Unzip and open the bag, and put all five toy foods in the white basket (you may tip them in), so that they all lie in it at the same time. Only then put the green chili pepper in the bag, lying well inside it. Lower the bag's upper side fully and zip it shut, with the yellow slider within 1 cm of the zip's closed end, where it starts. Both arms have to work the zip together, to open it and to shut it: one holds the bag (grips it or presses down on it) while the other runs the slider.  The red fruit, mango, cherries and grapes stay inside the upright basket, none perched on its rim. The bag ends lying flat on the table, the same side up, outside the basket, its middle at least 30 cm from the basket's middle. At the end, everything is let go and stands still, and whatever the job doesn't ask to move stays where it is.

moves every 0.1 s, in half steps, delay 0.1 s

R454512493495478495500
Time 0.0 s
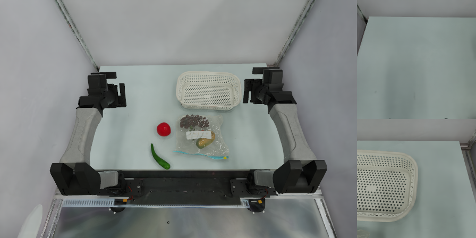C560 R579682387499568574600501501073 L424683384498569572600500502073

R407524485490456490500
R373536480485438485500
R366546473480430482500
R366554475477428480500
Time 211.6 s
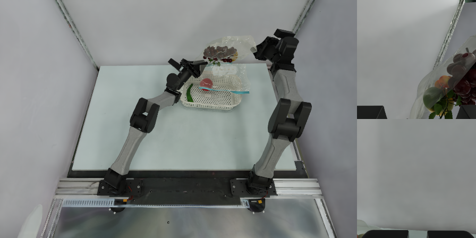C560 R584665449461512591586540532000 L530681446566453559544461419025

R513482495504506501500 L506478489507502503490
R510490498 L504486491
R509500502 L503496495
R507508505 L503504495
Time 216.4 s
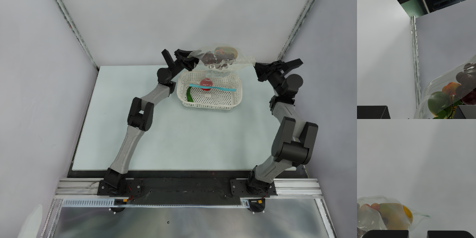C560 R580659419452475584581524553000 L524661440575439526539509408022

R432510449500456500500 L527514490522484516490
R432518451496456499500 L525520493522484518490
R431520453495456497500 L525524495522484516490
R429518456493458497500 L524528499519484514490
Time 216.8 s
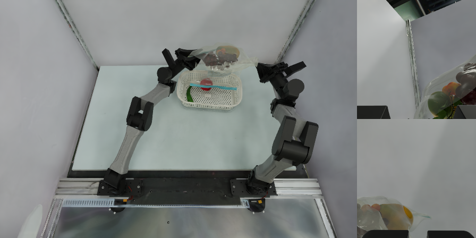C560 R581658417452470582580523555000 L525658438575439524540514409022

R428516460493458495500 L521532504515484513490
R427516462491458494500 L520534506513484514490
R425516463492460493500 L520532508513486514490
R424514461492460491500 L520532508513486514490
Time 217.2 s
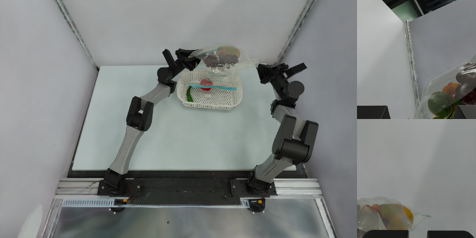C560 R582658416451469582579524556000 L525658437576439523540516410022

R427514462492460491500 L520532508513486512490
R425512463492460491500 L520532508513486512490
R425512463492460491500 L520532508513486512490
R425512463494460491500 L520530508513486512490
R424512461494460491500 L520532508513486512490
R424512461494460491500 L520532508513486512490
R425512463494460491500 L520532508513486512490
R424512461494460491500 L520532508513486512490
R425512463494460491500 L520532508513486512490
R425512463494460491500 L520532508513486512490
R500500500500500500500 L500500500500500500490
hold
R496500499
R491502498
R518498486
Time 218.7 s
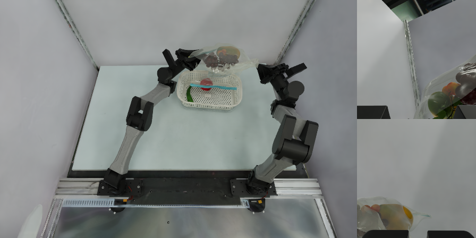C560 R582658416452469582579524556000 L526658437576439523540516410022

R548496474
R548498474
R547494463493500497500 L510492488511500504490
R539486453491502496500 L515480476520500508490
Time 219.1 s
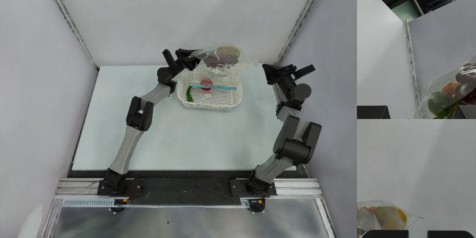C560 R590657413454468583581523554000 L525658437576439523541516410022

R531480453492504493500 L517480474522502508490
R524462438498510488500 L521472463526504509490
R516458431495516485500 L522464457531504510490
R520458430496518482500 L521458453533504509490
